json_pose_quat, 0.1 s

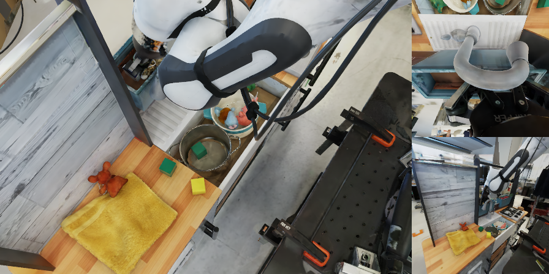R 772 25 253, 33 1 -94, -7 100 -1, 54. Camera 401 295 948, 22 -28 -93, -79 -61 0
{"arm": {"position": [0.772, 0.025, 0.253], "rotation": [0.166, -0.033, 0.986, -0.001], "gripper": 0.054}}

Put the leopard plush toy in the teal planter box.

{"arm": {"position": [0.777, 0.025, 0.254], "rotation": [0.160, -0.033, 0.987, -0.005], "gripper": 0.015}}
